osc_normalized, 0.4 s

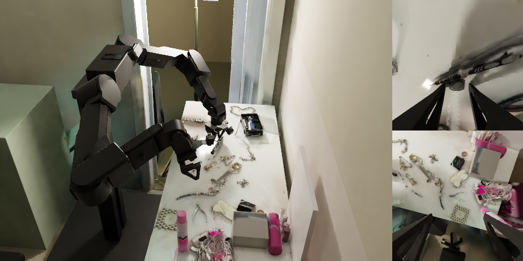R 358 -338 237, 32 9 -94, 25 -97 0, 99. L 419 163 12, 0 0 -100, -69 -73 0, 45. Camera 455 -1309 1062, -8 82 -56, 100 9 0

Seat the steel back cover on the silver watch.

[0.000, 0.000, 0.000, 0.000, 0.000, 0.000, -0.98, 0.004, 0.000, 0.000, -0.005, -0.012, 0.009, 0.31]
